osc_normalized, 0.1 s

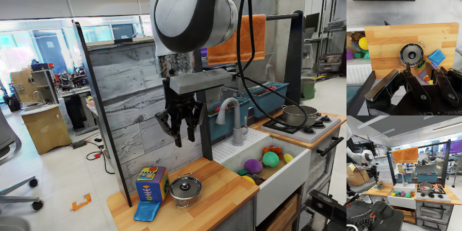R 626 224 311, -1 2 -100, -4 100 2, 40. Camera 245 434 538, 85 -41 -33, -48 -86 -14

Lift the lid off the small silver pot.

[-0.002, -0.002, 0.001, 0.000, 0.000, 0.000, 0.10]
